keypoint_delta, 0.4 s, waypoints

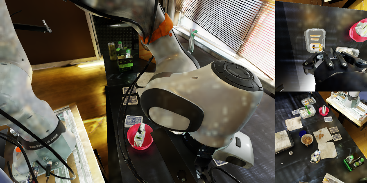R 137 448 159, 0 100 -1, -34 1 94, 31. Camera 572, -2 65 76, 100 2 0

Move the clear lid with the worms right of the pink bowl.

R501497499498500505501500497
